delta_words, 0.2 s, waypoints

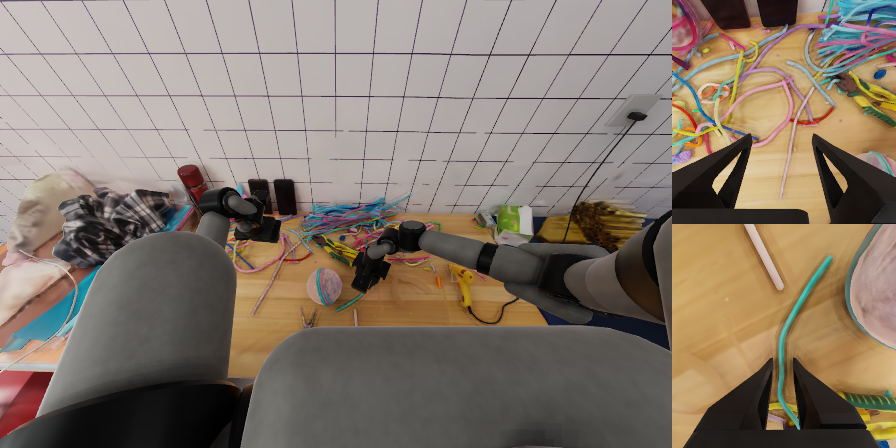R 91 618 340, -13 97 -21, -89 -1 46, 25. L -221 498 438, 3 91 41, 100 1 -9, 74. Base. Camera 631, 0 71 70, 100 1 0

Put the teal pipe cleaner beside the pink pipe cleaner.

R right 0 close 25 L right 0 tipaway 0 open 1 B500500500
